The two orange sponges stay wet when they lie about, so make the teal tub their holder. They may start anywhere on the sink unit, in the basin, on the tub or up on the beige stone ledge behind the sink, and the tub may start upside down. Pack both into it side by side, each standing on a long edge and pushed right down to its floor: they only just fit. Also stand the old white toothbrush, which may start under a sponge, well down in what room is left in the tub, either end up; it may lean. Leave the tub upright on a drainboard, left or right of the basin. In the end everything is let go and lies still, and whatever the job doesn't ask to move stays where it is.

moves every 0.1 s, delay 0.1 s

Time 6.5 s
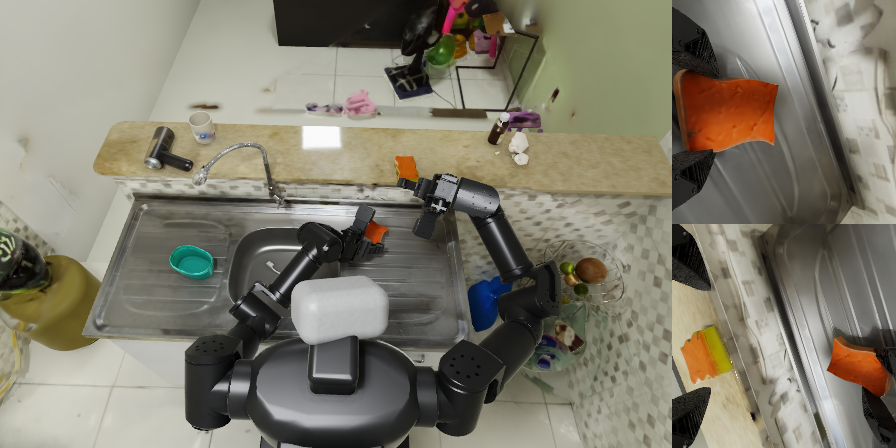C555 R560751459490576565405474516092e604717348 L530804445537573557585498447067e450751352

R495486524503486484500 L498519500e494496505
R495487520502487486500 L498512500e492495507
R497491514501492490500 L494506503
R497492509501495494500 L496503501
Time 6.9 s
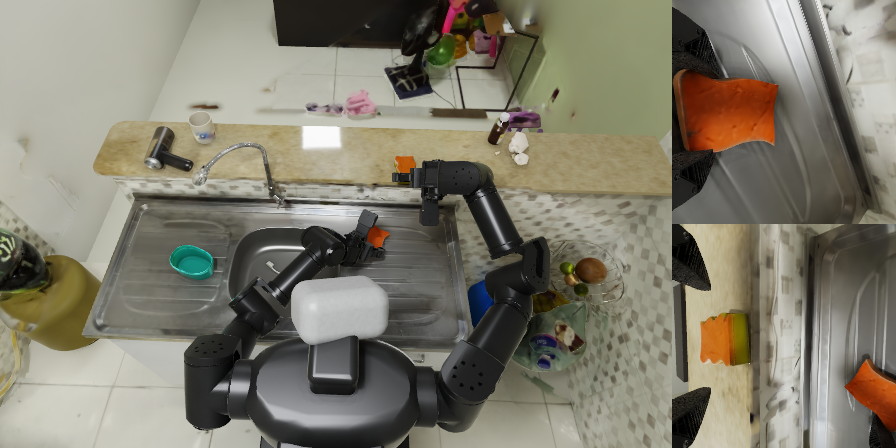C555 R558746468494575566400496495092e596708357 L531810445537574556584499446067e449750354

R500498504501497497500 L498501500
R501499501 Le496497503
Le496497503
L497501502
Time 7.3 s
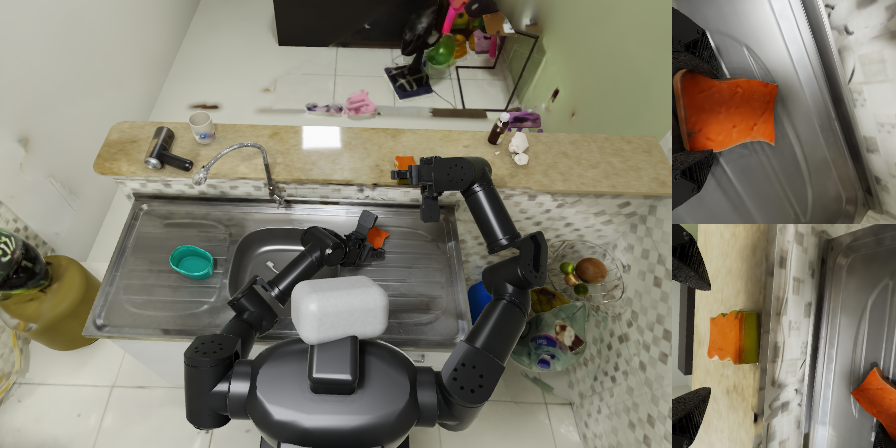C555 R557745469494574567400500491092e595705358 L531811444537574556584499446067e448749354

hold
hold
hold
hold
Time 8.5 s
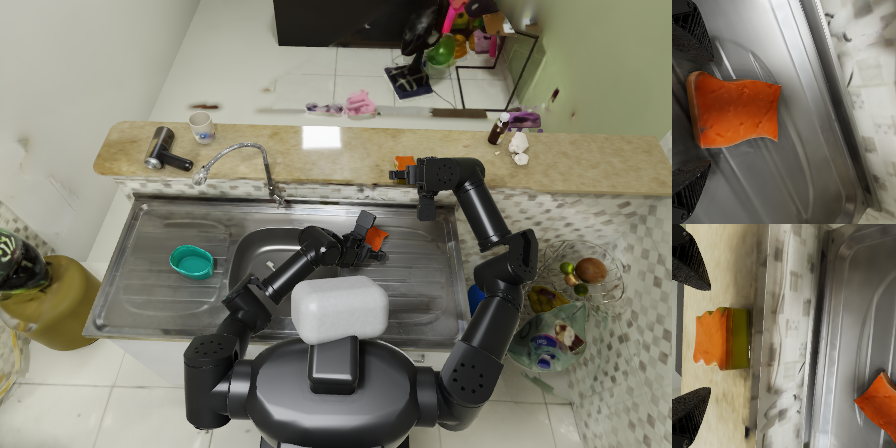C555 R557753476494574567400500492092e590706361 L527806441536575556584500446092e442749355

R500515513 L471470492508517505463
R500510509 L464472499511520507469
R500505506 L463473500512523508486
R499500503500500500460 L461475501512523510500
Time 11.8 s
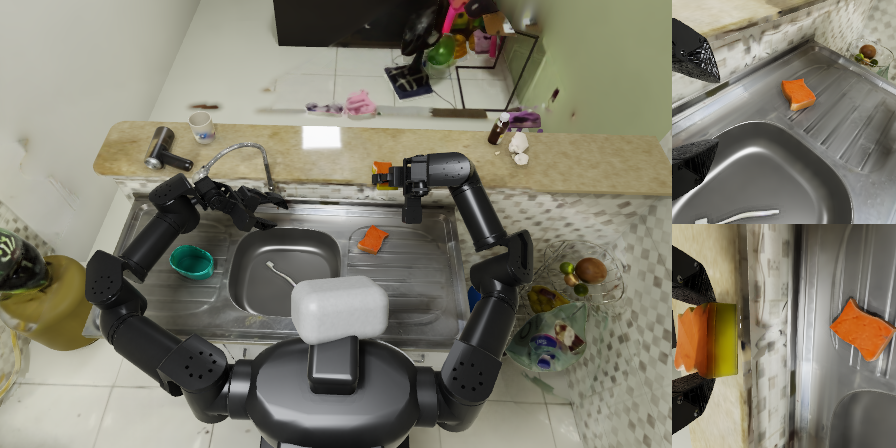C555 R534746461474578557404479484061e589709361 L459755434563574522444564447056e382709344

R446505466493492513500
R442509469493492514500
R441513470493492515500
R440518474492491515500
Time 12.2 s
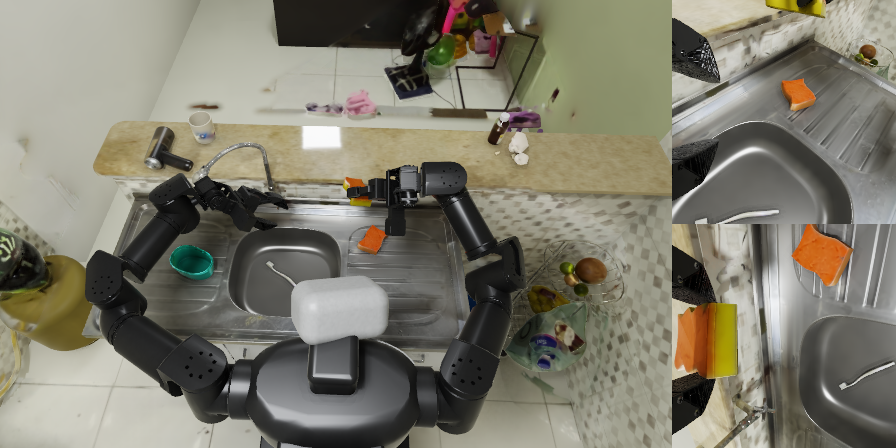C555 R512748446453576544412459477061e587716360 L459755434563574522444564447056e382709344

R441521477492491515500
R443526483492492514500
R444530487492492514500
R448534492492493513500
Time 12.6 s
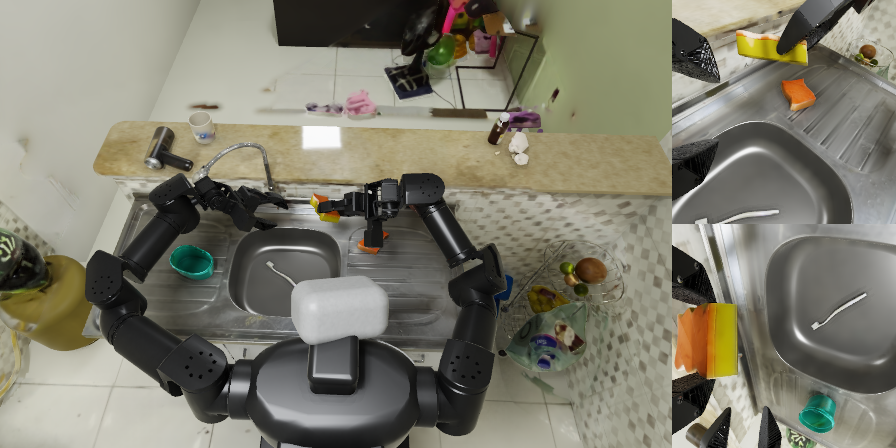C555 R487757437432568528427438472061e578724361 L459755434563574522444564447056e382709344

R452536496493493512500
R466528498495495508500
R480517500496497504500
R491505502
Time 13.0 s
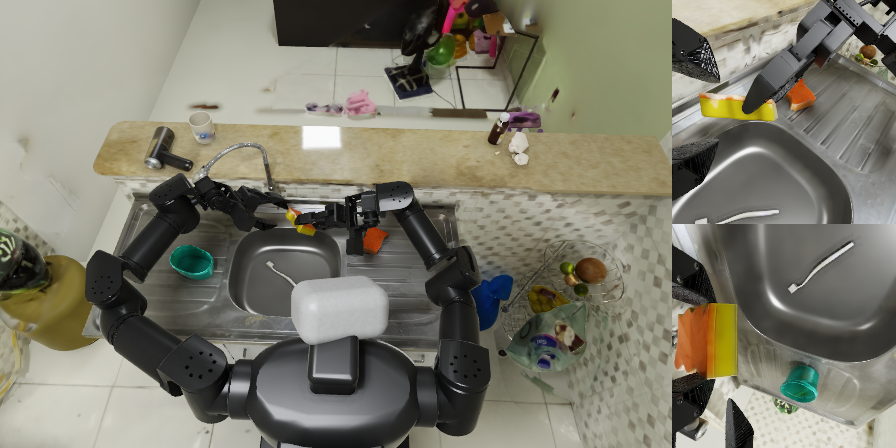C555 R470769435420558515440425473061e566726363 L459755434563574522444564447056e382709344

R498501501
hold
hold
L503503500500500501500
L505506501
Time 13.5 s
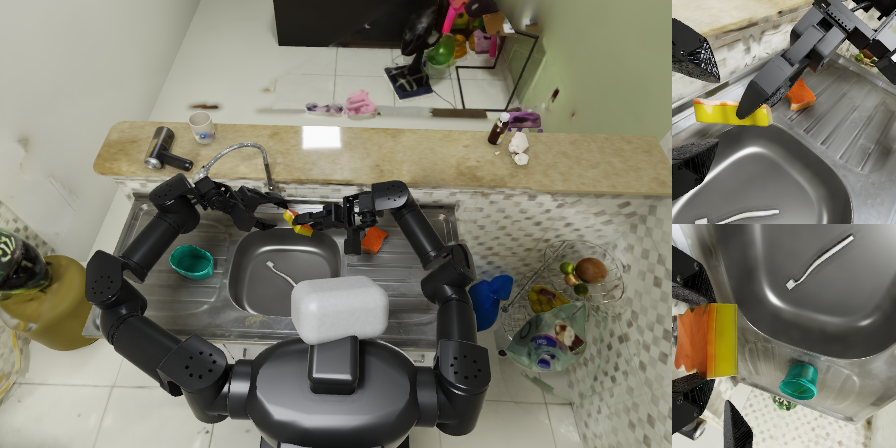C555 R469770435420558514440424474061e564725364 L459756434563575523444563447056e382709345

L513514502500500503500
L518522503500499505500
L520522500500500503500
L517520500
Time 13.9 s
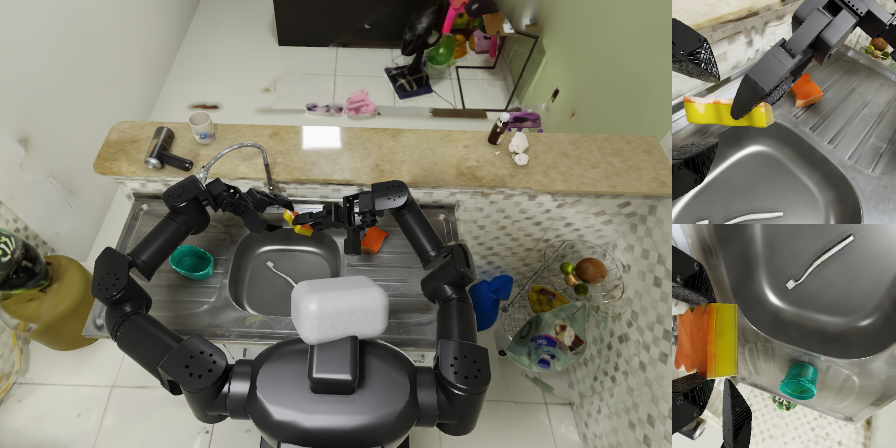C555 R469770435420558514440424473061e564725364 L463761436559577524442561447056e384710347

L511515501
L507510501
L503505501499500501460
L501503500499500501460
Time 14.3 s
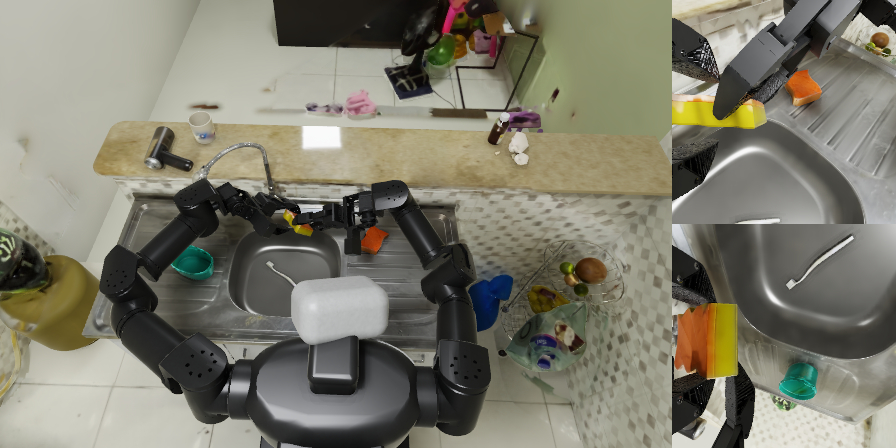C555 R469770435420558514440424473061e564725364 L467766437559577524441561447056e386712348

L501501499500500500464
L500501500500500500482
L500501499500500501491
L500501499500500501492
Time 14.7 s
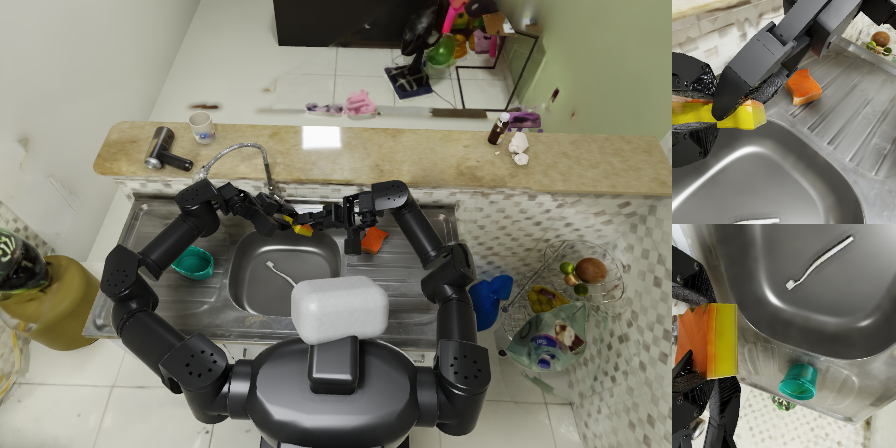C555 R469770435420558514440424473061e564725364 L468766437558578524441561447018e386712349

L500501499500500500492
L500501499500500500492
hold
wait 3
R499500500500501500532 L500501500500500500506
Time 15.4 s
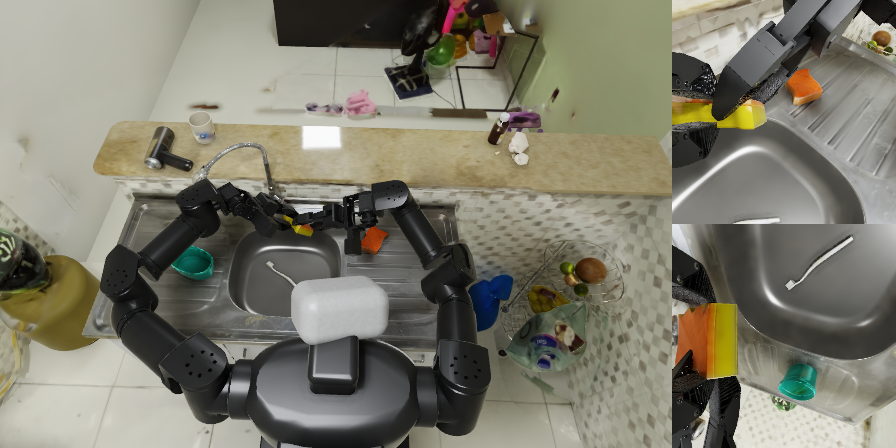C555 R469770435420558514440424473061e564725364 L468766437558578524441560447018e386712349

R499500500500501500532
R499499500500500501524
R501500500500500500510
R502502500
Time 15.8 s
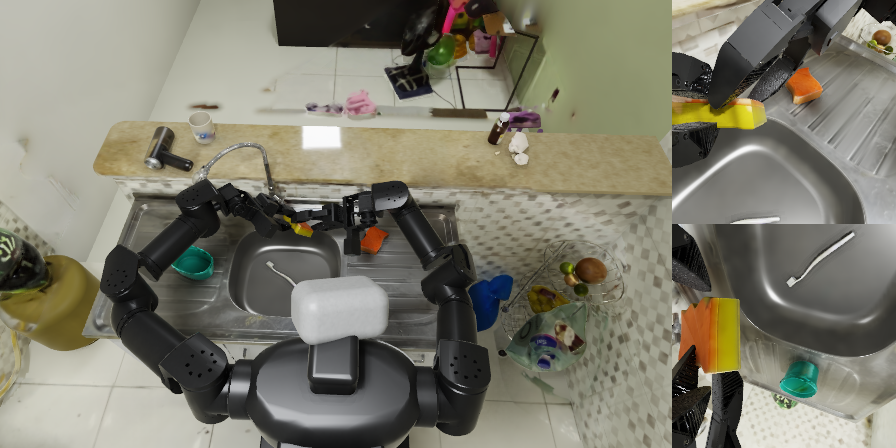C555 R468770435419557515441424473092e564726364 L468767437558578524441560446018e386712349

hold
hold
hold
R503499499
R505497499
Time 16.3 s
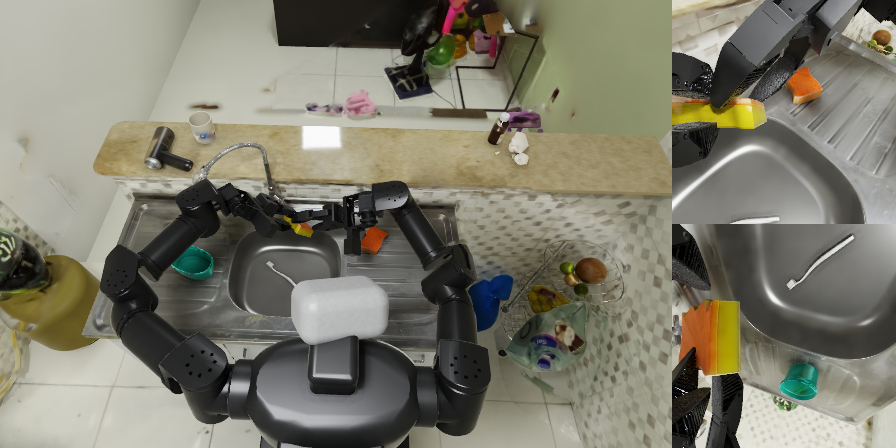C555 R468770435420558515440424473093e564726364 L468767437558578524441560446018e386712349

R520486495 L491491496
R533476492 L481482492499500501500
R531478496501504497500 L461489482497496506500
R521485497500507493500 L449500473495493510500
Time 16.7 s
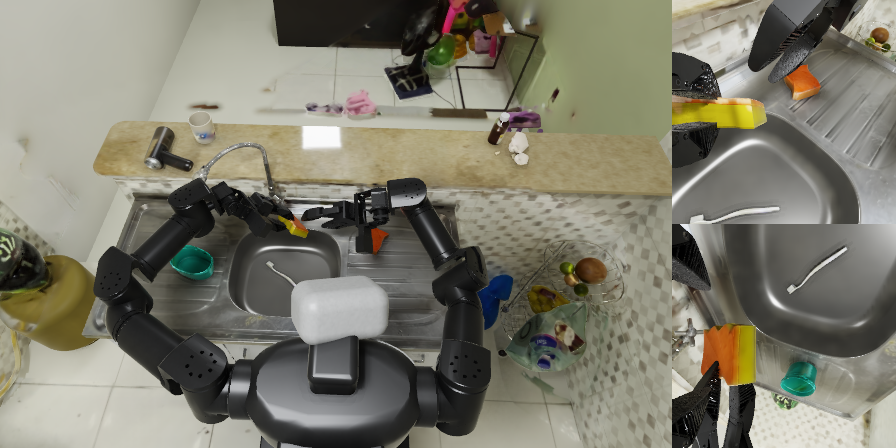C555 R478764434421559516439425475093e572726362 L462764433556580523440558445018e383710345

R506497497499512488500e513509492 L441508470493492511500
R500506502499517484500e505511493 L440509472493491511500
R500516495499516482500 L437511478492490512500
R507519497499517482500 L436511482492489512500e488500478
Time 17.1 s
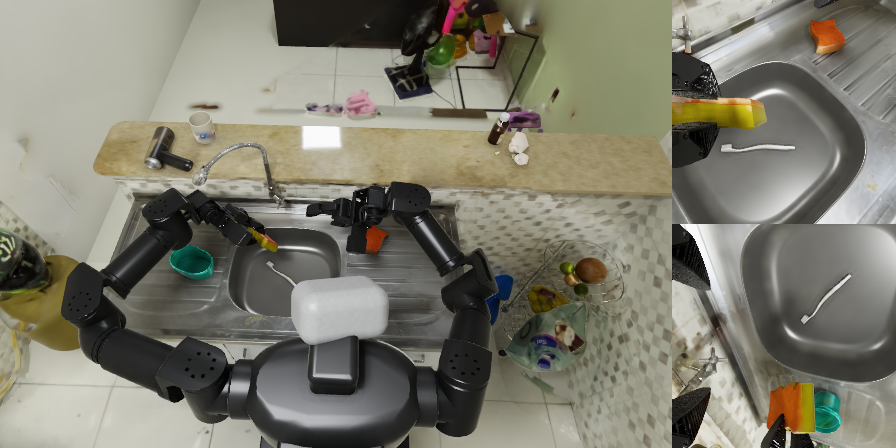C555 R483763436440574531421439491093e576730359 L438767421540590519439541432018e374707333

R515521497499517482500 L435511489491488512500e492502484
R520523497499517482500 L435511493491488511500
R528528497499518482500 L434511501492487510500
R532531497499518482500 L432512505491486510500
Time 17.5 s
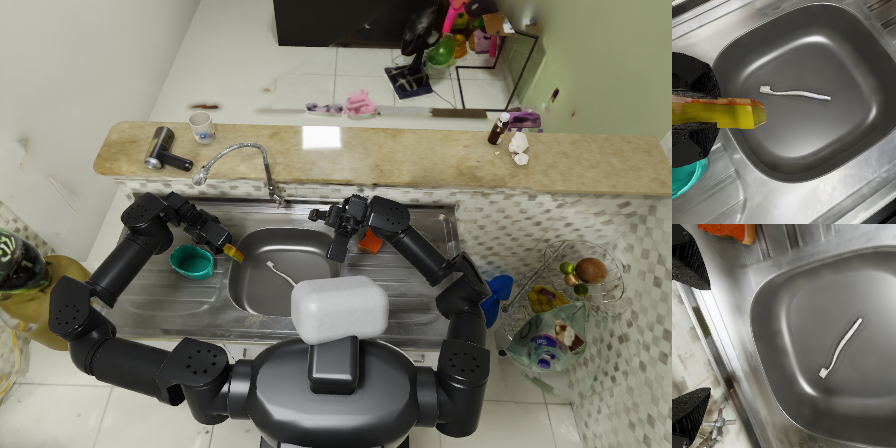C555 R493772436473586543408463516093e574735358 L412772416521597511446521419018e372706328

R540535496498517482500e499504498 L436512513491486509500
R544536496498517483500e501502498 L441512520491486508500
R550534499499516483500 L456509517493489506500
R550535498499514485500 L471505513496492504500
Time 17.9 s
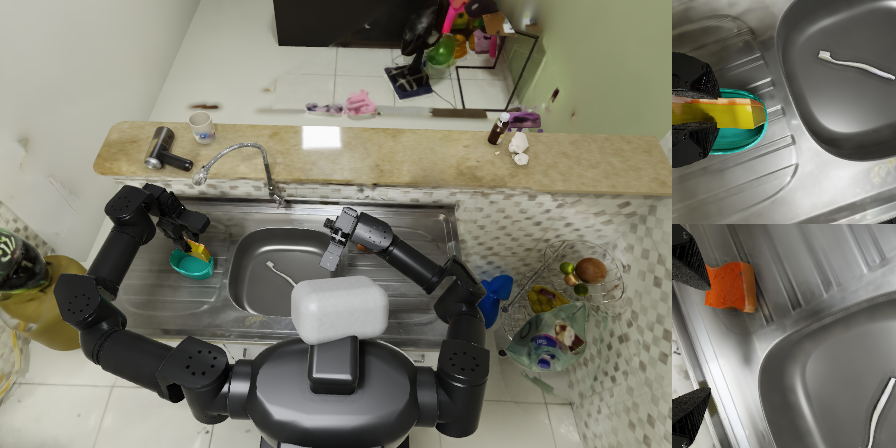C555 R511786436508589545410487541093e573738356 L385777420507600500461503408018e375708334

R538527497499510490500 L487502507498496502500
R524519497499506493500 L497500503e503503504
R510508499500503497500e502495502
R502504499e502494503
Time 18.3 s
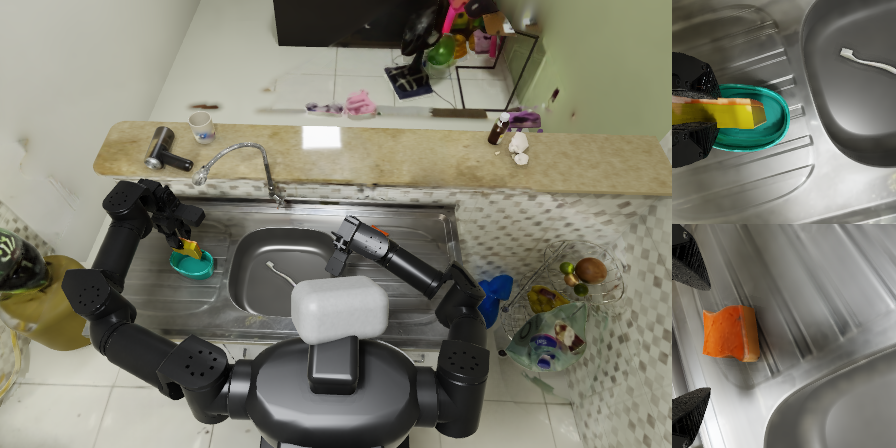C555 R524795436525587542415499553093e574740355 L380778422505600498466499406018e378709339

R501498501
hold
hold
hold
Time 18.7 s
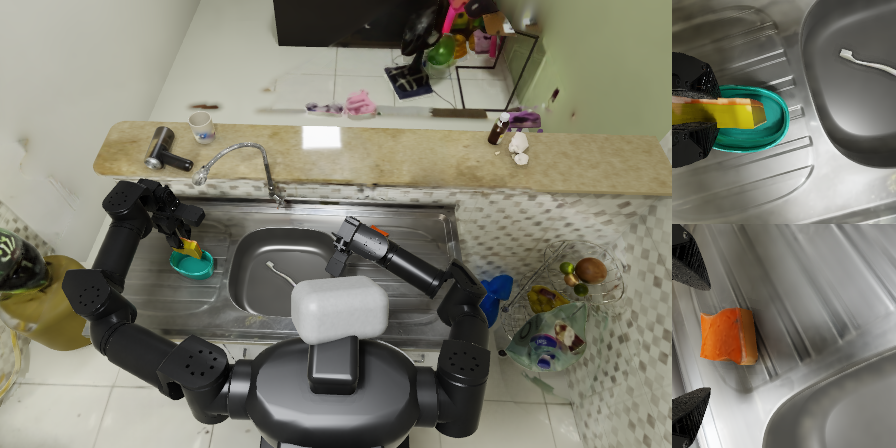C555 R525795436526587542415499553093e575739355 L380778422505600498466500406018e378709339

hold
R501503502 L500507500500500500490
R502506503 L500514500
R506513506 L500526500
R508518509 L501533500500500500490
R511525511e497497503 L501535498501500499490
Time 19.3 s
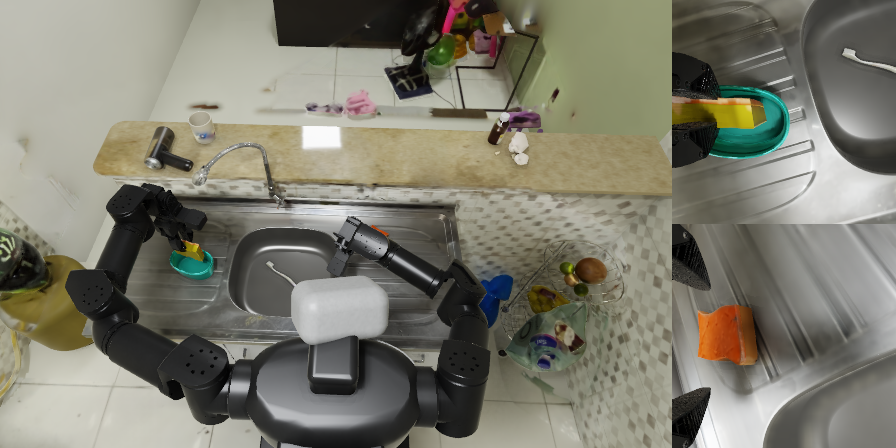C555 R526799438526587543415499553093e574738355 L380785423505600499466501406018e379711339

R511528512e495497504 L500533499
R511523511 L498528498
R508519509 L500523499500500500490
R505513506 L500515499
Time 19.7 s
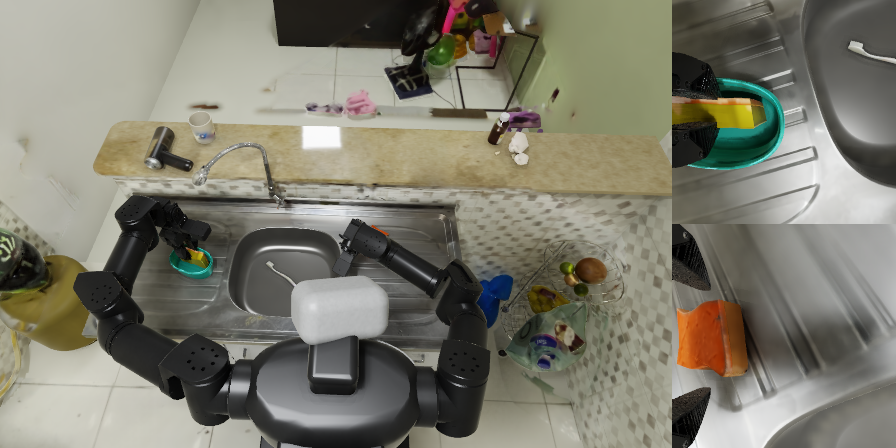C555 R530809443526587543415499553093e573738356 L381797423506600500466502406018e380714340

R504508503 L500510499
R501504501499500499460 L500505499
R499502500499500499460 L500503499
R499500500500500500460 L500503499
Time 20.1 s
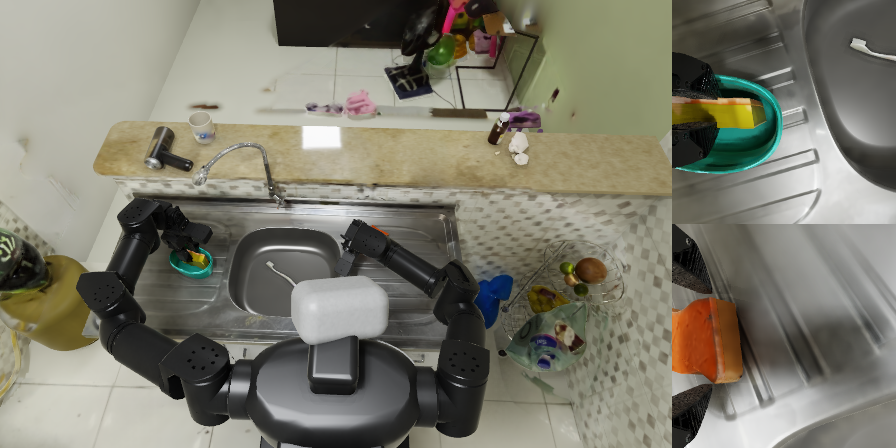C555 R531811445526587542416500554078e572738356 L381799423506600500466502406018e380716340

R500500500500500500468 L500503499
R500501500500500500472 L500503499
R500501500500500500472 L500503499
R500501500500500500472 L500503499
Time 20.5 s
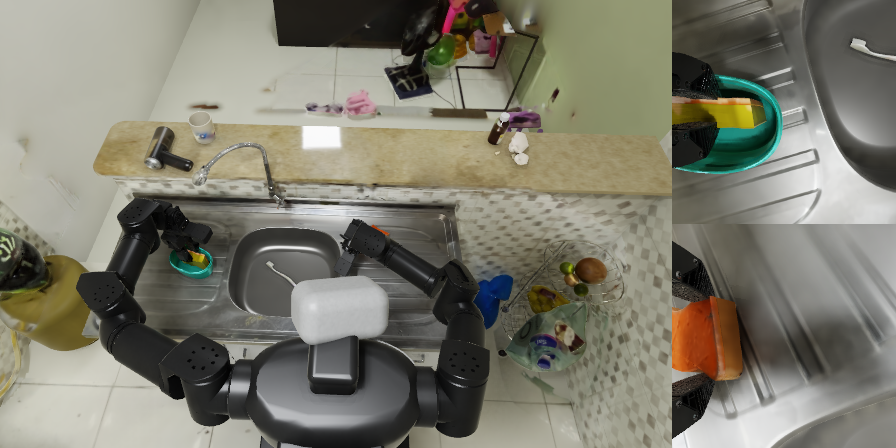C555 R531811445527587542416500554066e572738356 L381799423506600500466503406018e380716340

L500503499
L500503499
L500502499
L500502499
L500503499
L500503499
L500502499
L500502499
L500502499
L500502499
L500502499
L500502499
L500502499
R500489500500500500506 L500502499501500500514
R500479500 L500502499501500500514
R485469495499496506500 L499501498500500500511
R470466488498493511500 L498497500
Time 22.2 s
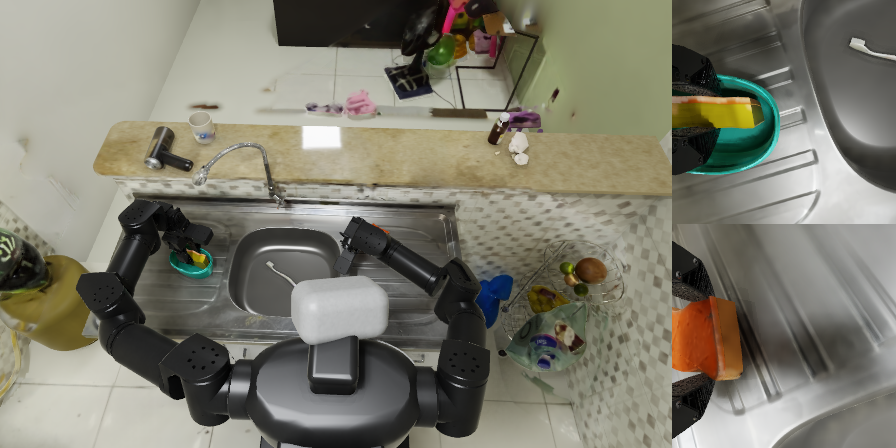C555 R530807443525588541415499553066e573737356 L381800423506600501466503406028e380716340

R456468482498490516500 L498485500
R448473477497487520500 L499474501
R446476474496487520500 L506466502502501498500
R447476475496487520500 L512465500502503496500
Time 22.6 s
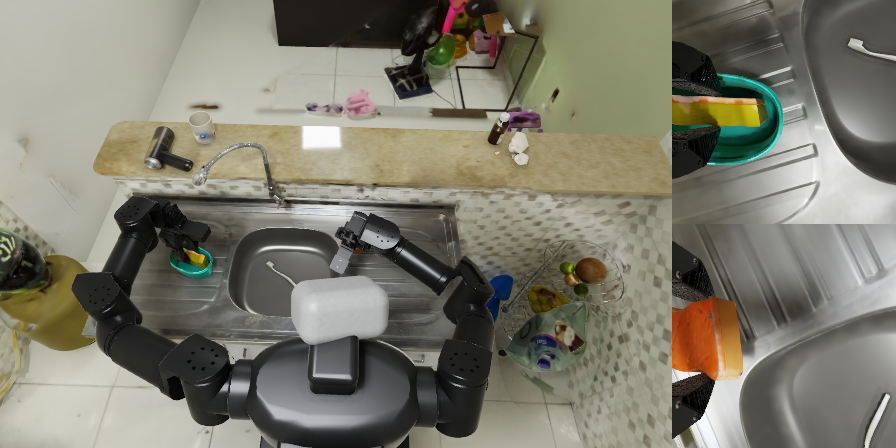C555 R511795434496593538410480539066e578736355 L381794422506600500465502406030e379714339

R446475474496487521500 L533477496503511489525
R449475475496488520500 L551490492504517484525
R447476474497487520500 L557491488504519483518
R445476474496487520500 L557485487504519482506
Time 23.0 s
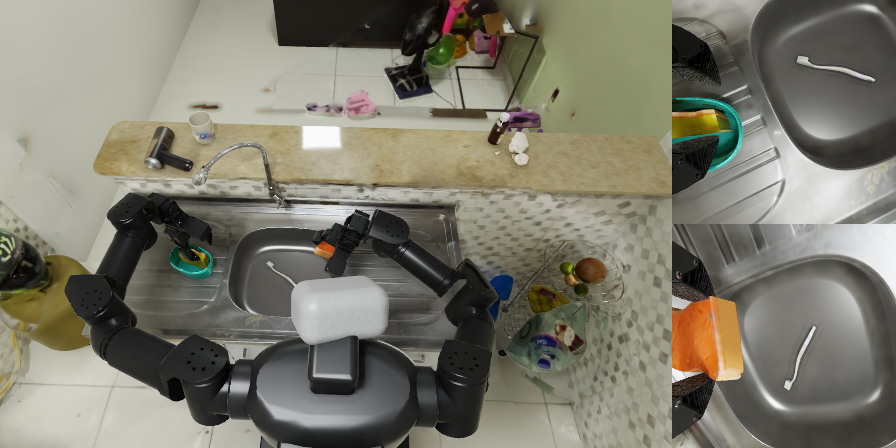C555 R488785423462588527414456524066e579738354 L397786420524597501450513414051e377713337

R446476473496487520500 L557477488504518482500e503510501
R447476475496487520500 L558473489504518482500e506513505
R454480477496489517500 L559466490504518482500
R460482481496491515500 L555463490504517483500
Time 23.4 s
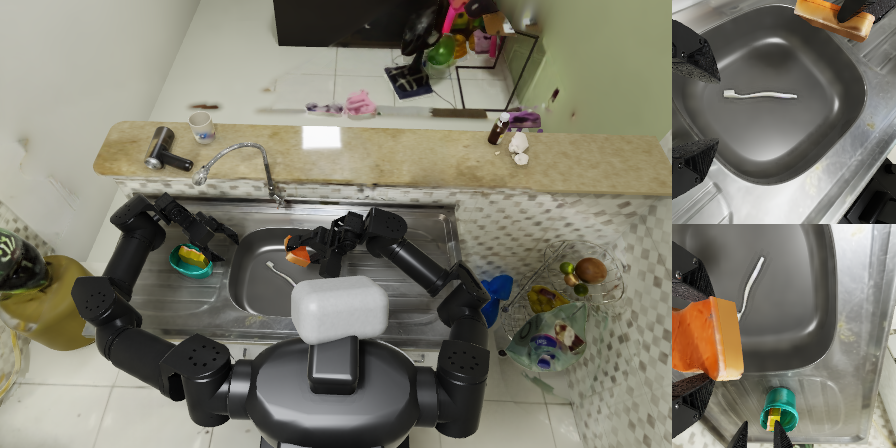C555 R465775410434574511427433512066e575739355 L421777415548588497435533431054e379716338

R473488487497493510500 L551459491504516485500
R484494493498496505500 L547456492504515486500
R493496498 L536463494503511489500
R498498499 L523475496502507493500
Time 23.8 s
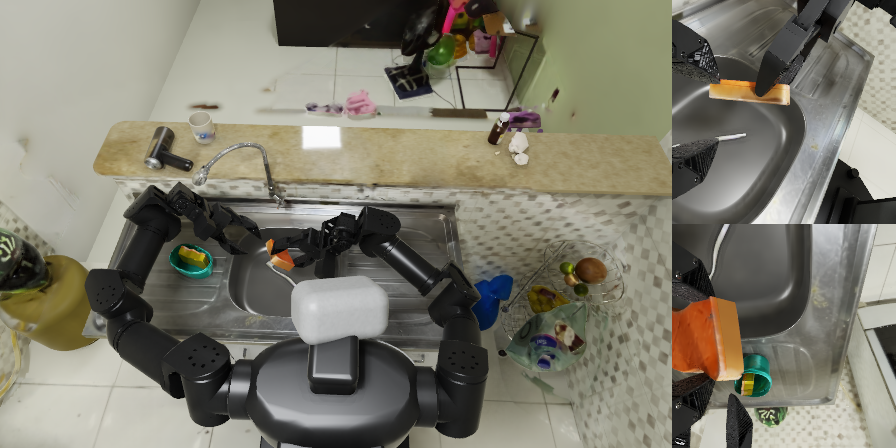C555 R455771405424566502435425509066e570740356 L440761411563576488430550448054e383717343

L511487498502503497500
Re504496501 L505494500
Re504496501 L501497500
L500497501
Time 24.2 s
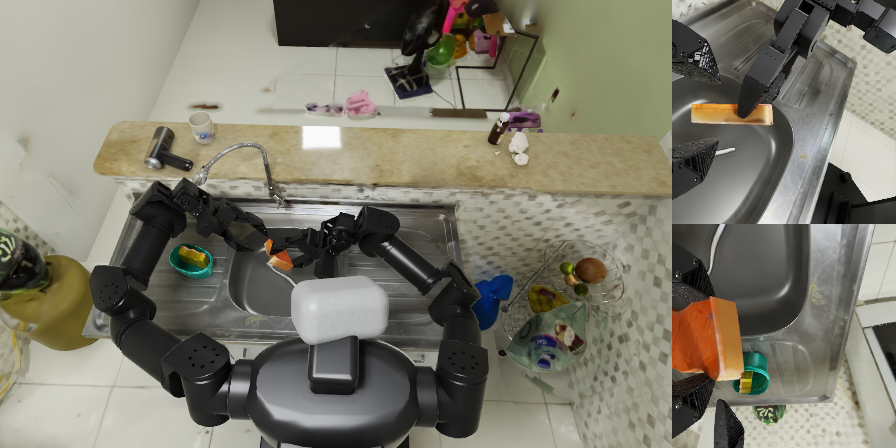C555 R455771405424565502435424509066e570740356 L445757411566574487430553452054e384717344

L500497501
L501498501
hold
hold
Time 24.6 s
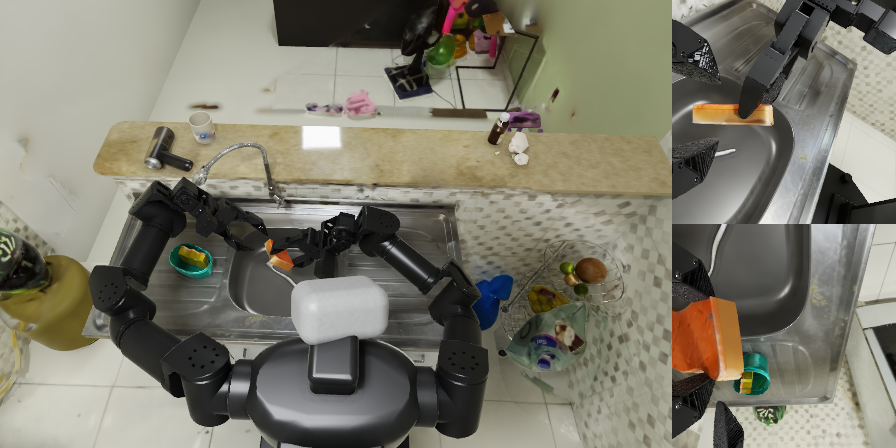C555 R455771405424565502435425509066e570739356 L445756411566574487430554452054e384717344

hold
hold
L505510497500499498500
L510519495501498497500
L515527492
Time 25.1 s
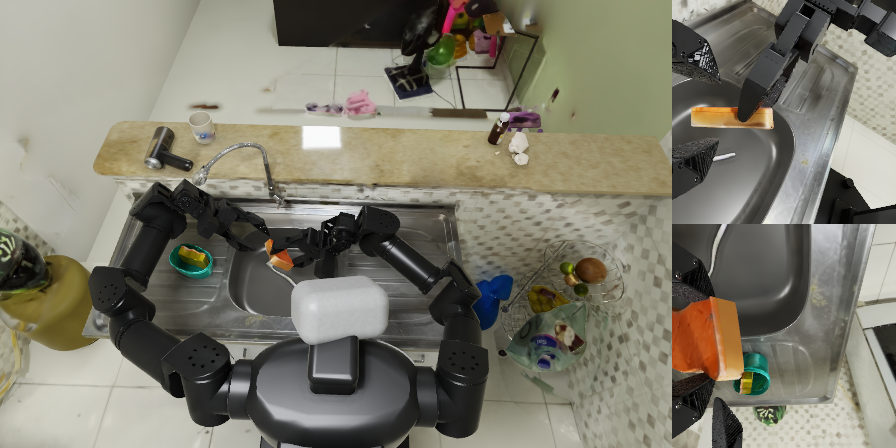C555 R455771405424565502435424509066e570739356 L447758411568573489432556452054e383718344

L520527492
L517520494
L512513495
L506506497500501500460
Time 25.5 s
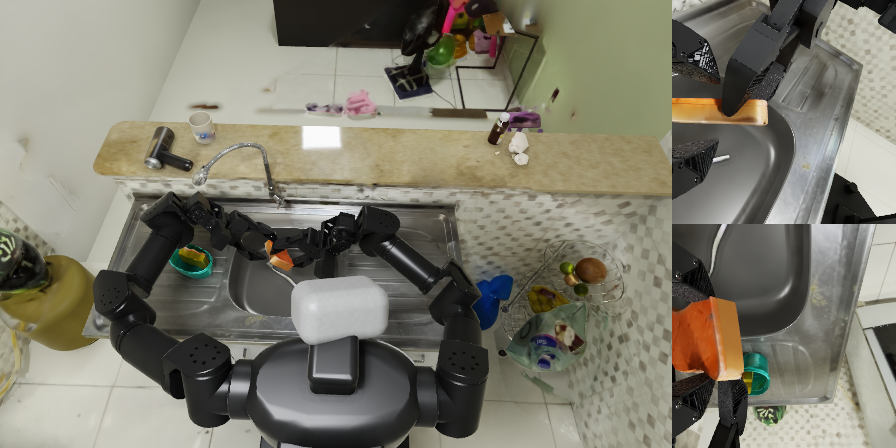C555 R455771405424565502435424509066e570739356 L453767409568573490433556452054e383721342

L503504497500501500460
L502502498499501500465
L501502498499500500483
L502502499500500499493
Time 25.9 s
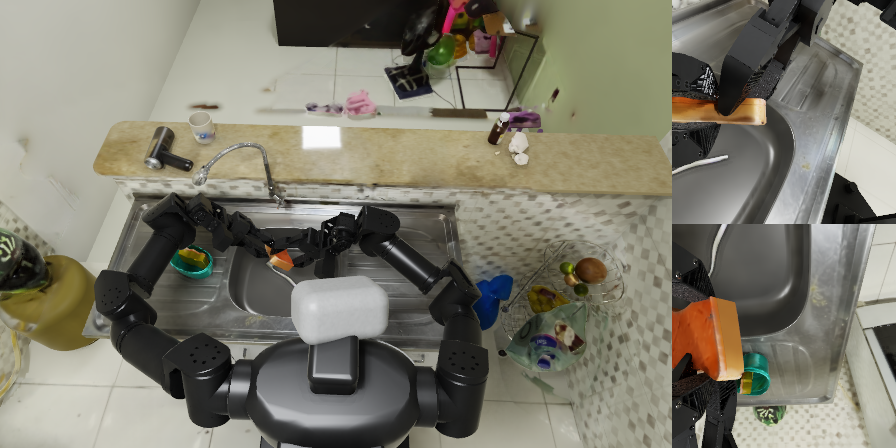C555 R455771405424565502435425509066e570739356 L453767409568573490433556452017e383721342

L501502499500500500494
L501501499499501500494
L501501499500501500494
L501501499500500500504
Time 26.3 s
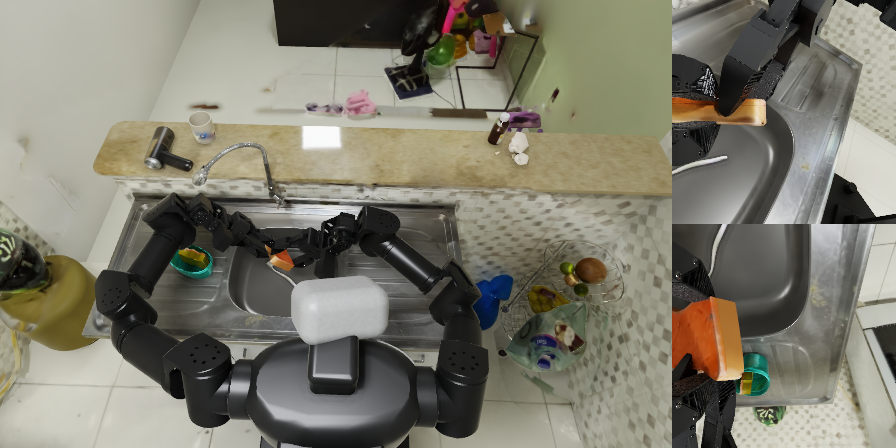C555 R455771405424566502435425509066e570739356 L454768409568572489433556452016e384721342

hold
hold
hold
R499499500500500501527 L501500499500500500506
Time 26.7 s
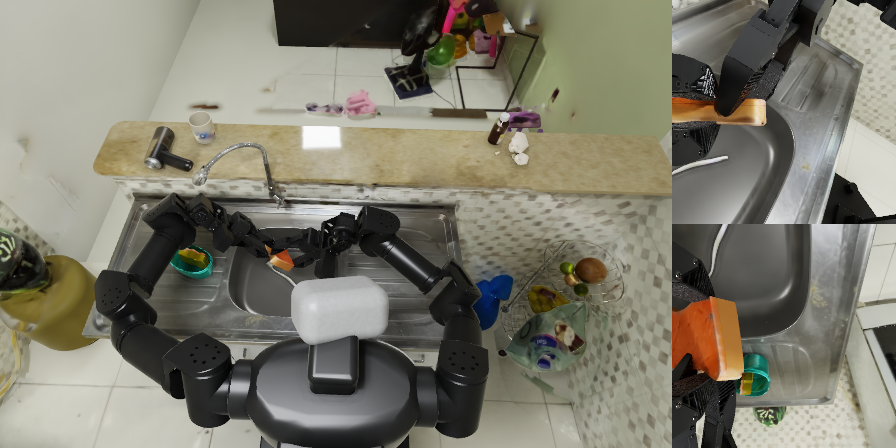C555 R455771405425566502435425509066e570739356 L454768409568573490433556452016e383721342

R499499500500500501527
R500500500500500500521
R501502500500500499508 L498500501
L498500502
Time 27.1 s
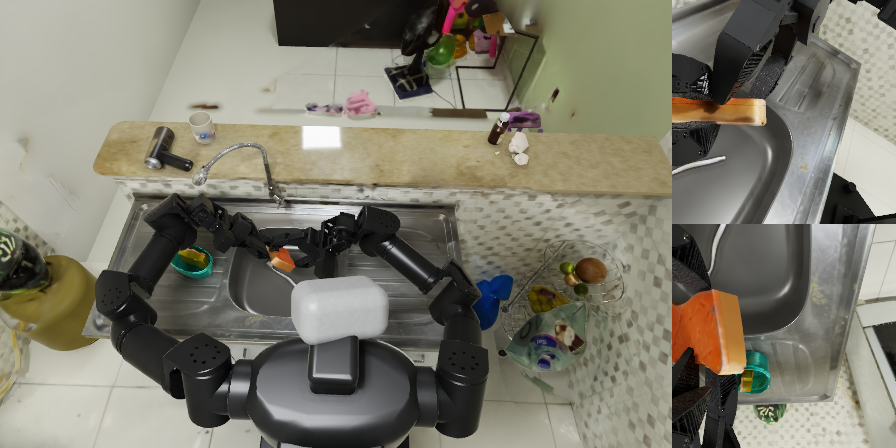C555 R455770405424565502435424509092e570739356 L454768408568572489433556452016e383721342

L498500501
hold
hold
R501500500
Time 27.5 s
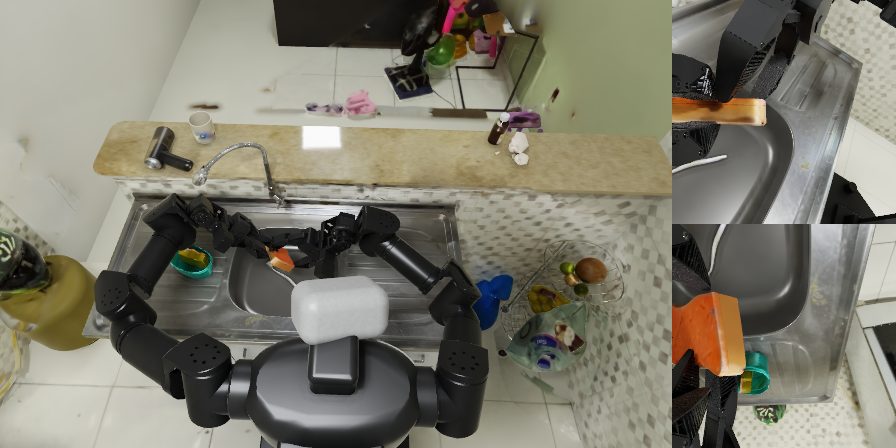C555 R455771405424565502435424508093e571739356 L454768409568573489433556452016e383721342

hold
R513489499 L490492502
R525479498 L480484504499499501500
R528474501 L459490508498494509500
R526475500 L444501508496489517500
R518482499 L437506507495486519500
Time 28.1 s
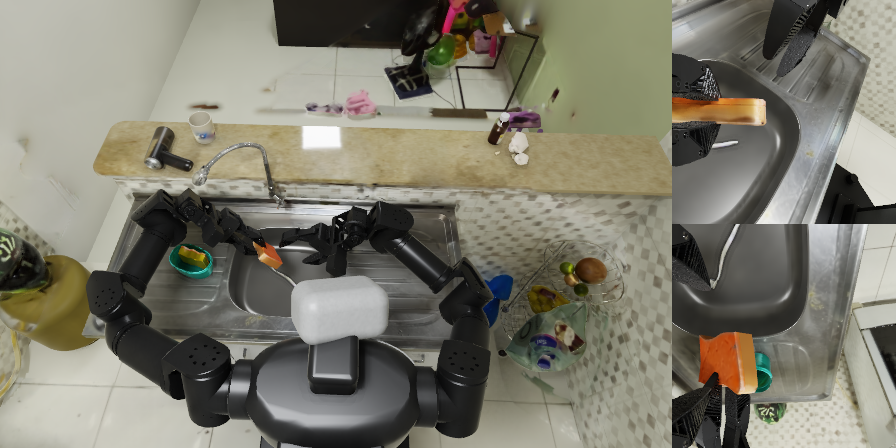C555 R464763405425566502435425509093e577737355 L442765410562578490431548446016e381718340

R511489500 L437507506495486519500
R505495499 L436508506495484519500
R502497500 L437508507496483518500
L437508506497483518500
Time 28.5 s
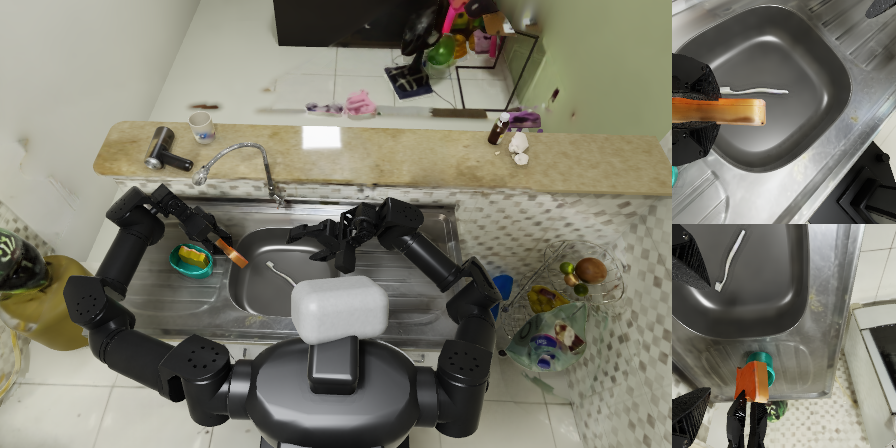C555 R468760405424565502435425509093e580736355 L415769412539592495435523428016e376712335

L437508506498482517500
L438507505498482517500
L438508505498482517500
L453506504499487512500
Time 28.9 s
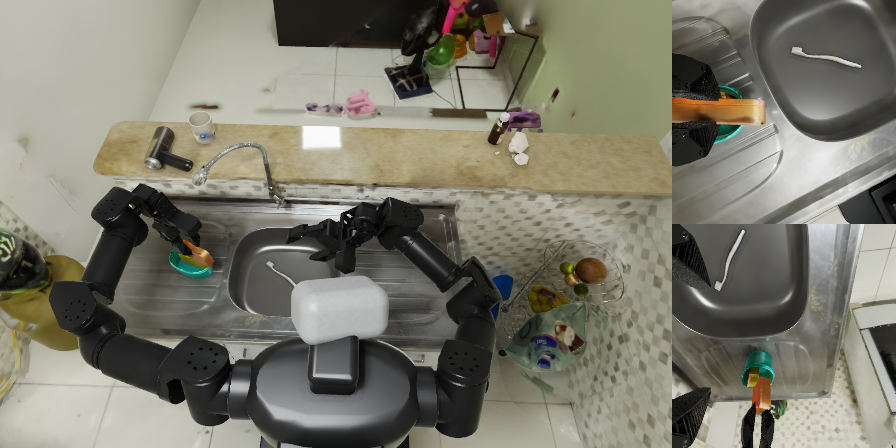C555 R468759405424565502435425509093e580736355 L388773414515599498453505412016e374709331

L466504502500491508500
L483502501500495504500
L495500500
hold
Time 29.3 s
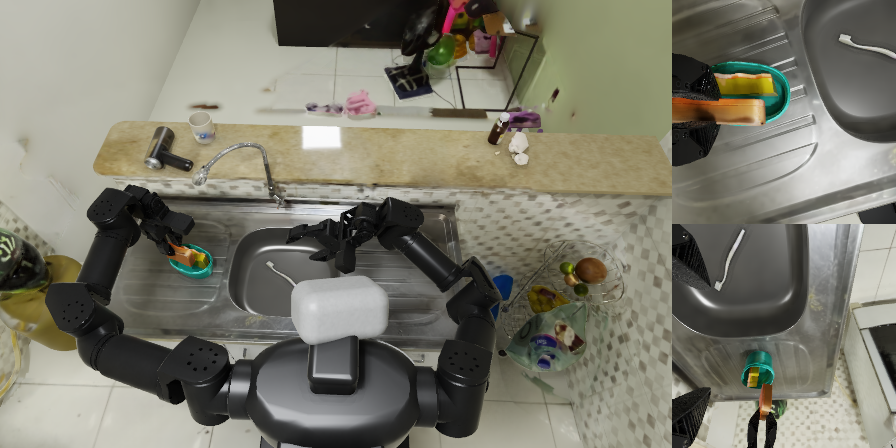C555 R468759405424565502435424509093e580736355 L376774414505600498463500407016e373708331

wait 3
L501505500500500500504
L501509500
L501515500
L501519501
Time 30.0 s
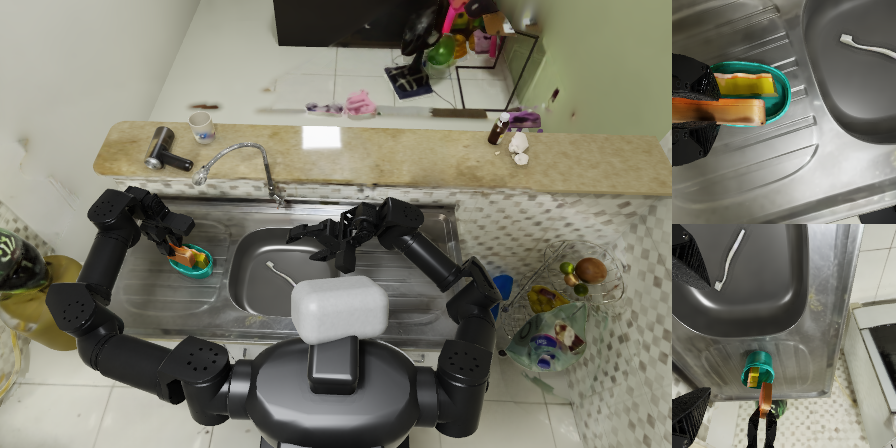C555 R468759405424565502435424509093e580736355 L376776414505600499463501407016e373709331

L503517503
L503512505
L503517505501501499500
L503524504
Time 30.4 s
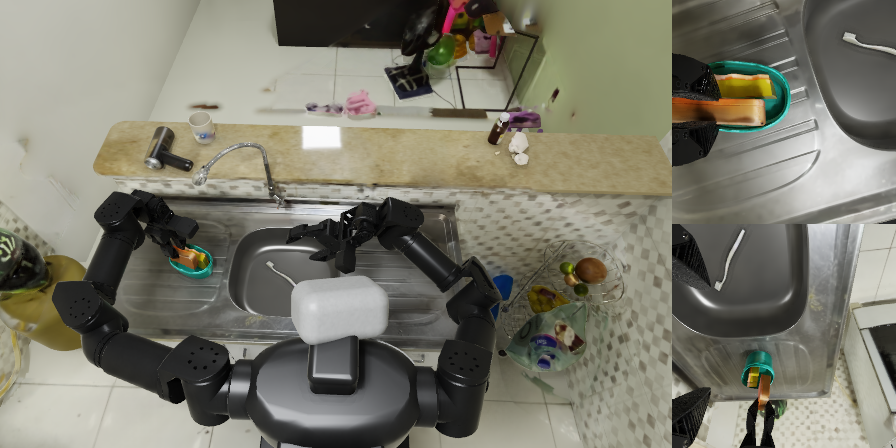C555 R468759405424565502435424509093e580736355 L377782416505600499463501407016e374711332

L501528500501500500500
L502528501503500499500
L500525499
L499521498501500499500
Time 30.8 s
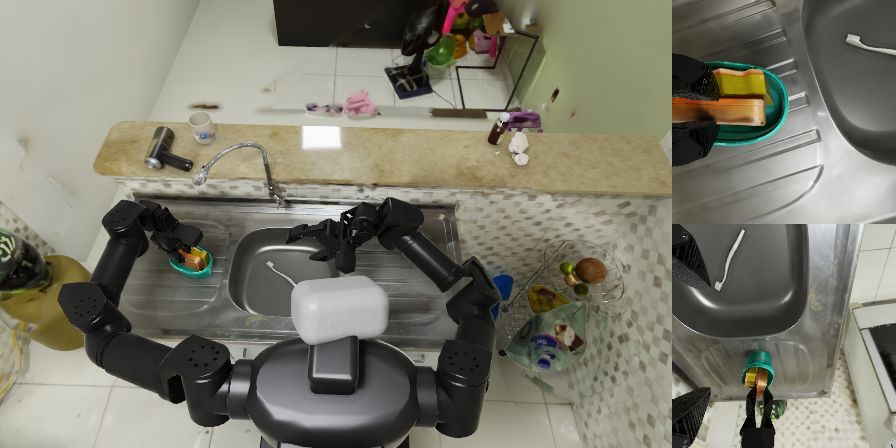C555 R468759405424565502435424509093e580736355 L377792418506600503463505407016e375713333

L501515499
L500510499
L501505500
L501503499
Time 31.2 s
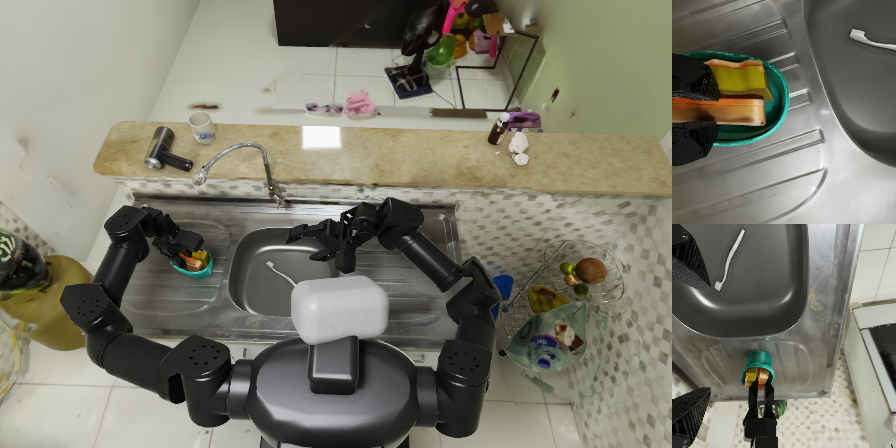C555 R468759405424565502435424509093e580736355 L377797418507600504463506407016e375715333

L501502499
hold
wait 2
L500501500501500500514
L500501500501500500514
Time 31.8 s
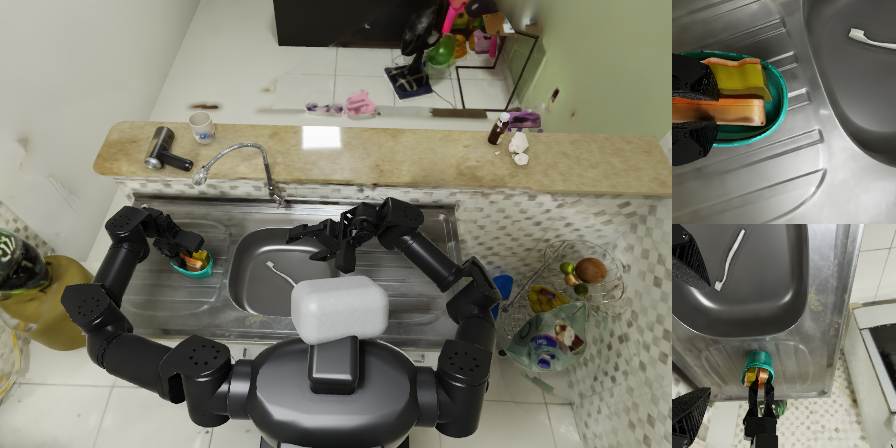C555 R468759405424565502435424509093e580736355 L377798418507600504463506407016e375715333

L499499500500500500510
L500497502
L501485502
L502474502
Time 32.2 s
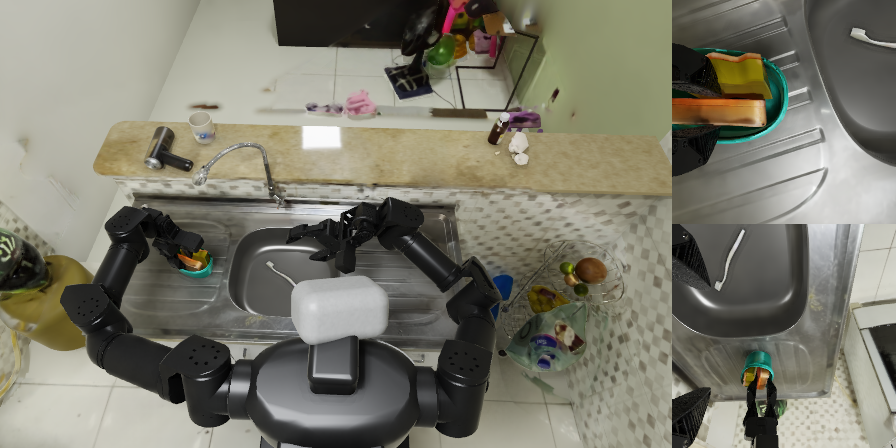C555 R468759405424565502435424509093e580736355 L377797417507600504463506407028e375714332

L506465499501501499500
L512463495
L534477486501505498500
L552492478501509497500
